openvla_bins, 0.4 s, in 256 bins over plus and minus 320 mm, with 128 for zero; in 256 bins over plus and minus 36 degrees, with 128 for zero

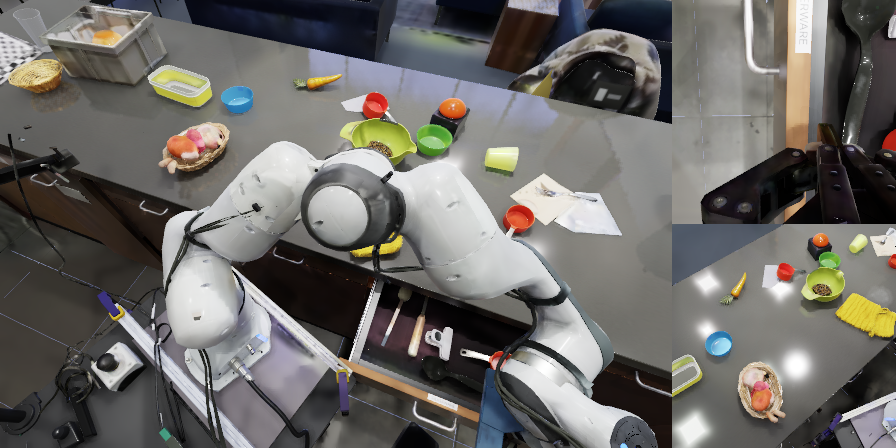R 337 407 703, -7 40 91, 35 -85 40, 0. Camera 796, 0 -55 -83

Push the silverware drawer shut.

111 137 124 147 139 124 0
